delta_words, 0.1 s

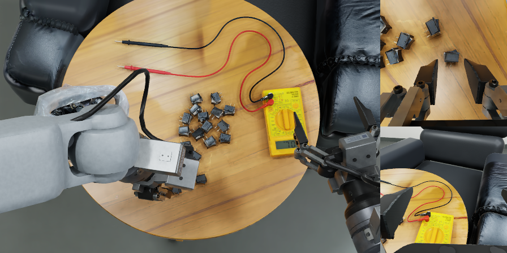R 212 948 271, -24 27 93, 97 1 25, 98. L -31 1072 165, 29 96 -5, -19 0 -98, 33. Camera 1112, 0 97 24, 100 0 0

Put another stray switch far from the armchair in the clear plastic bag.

L right 2 down 9 near 1 tipaway 0 open 1
